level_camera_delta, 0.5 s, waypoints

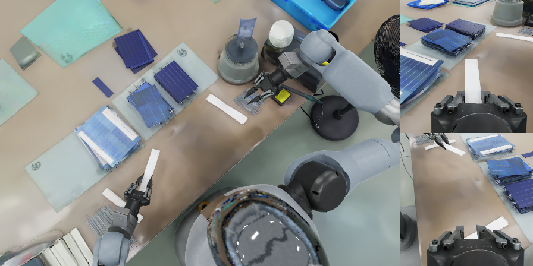R 173 1019 406, -60 75 -27, -42 0 91, 22. L -190 1108 144, 22 58 79, 96 0 -27, 29. Camera 1176, 0 96 27, 100 0 0

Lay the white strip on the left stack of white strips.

R652494630509509476501 L455514446501430500489
